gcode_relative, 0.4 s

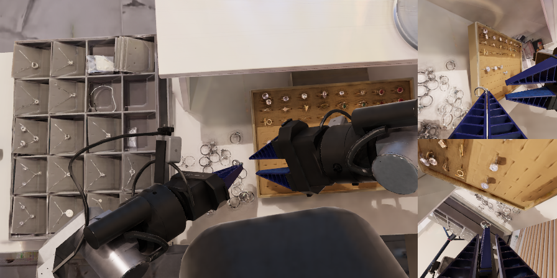R 285 -83 117, 21 61 -77, -85 -27 -45, 28. L 289 -48 95, 43 -78 -46, -28 -60 75, 4. Camera 116 29 1113, 22 -4 -97, -16 -99 0

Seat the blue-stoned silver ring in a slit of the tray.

T1 G91 G1 X1.8 Y7.2 Z-6.8 A1.4 B1.1 C-1.7 S28.0
T2 G91 G1 X0.5 Y-2.0 Z0.4 A-1.1 B0.1 C1.3 S0.0
